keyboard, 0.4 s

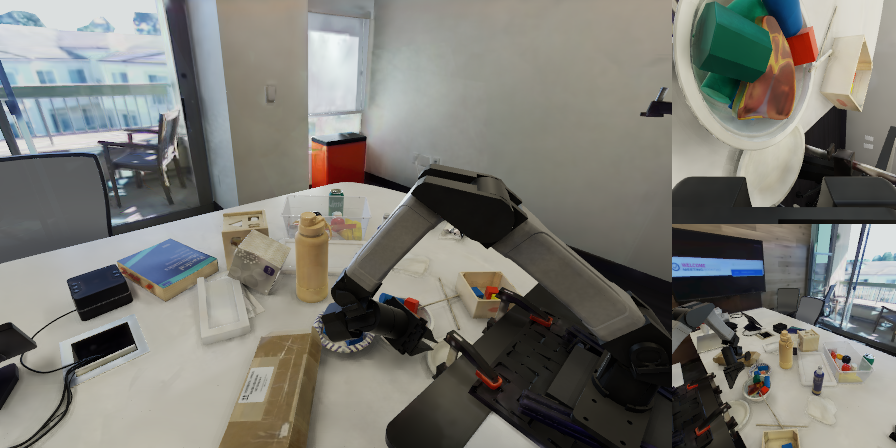R 210 523 485, 64 62 46, 54 -78 31, 15. Camera 621, 1 46 89, 100 -3 0

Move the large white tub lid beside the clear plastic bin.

> a2 f46 s18 q2 j1
